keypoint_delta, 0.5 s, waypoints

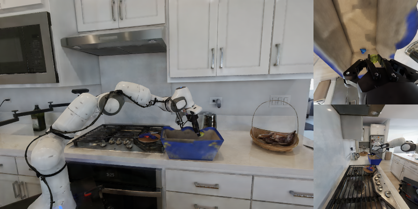R 277 376 993, 36 93 10, 23 -19 95, 29. Camera 519, 0 17 99, 100 3 0

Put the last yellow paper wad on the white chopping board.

R408412523488500524472513471
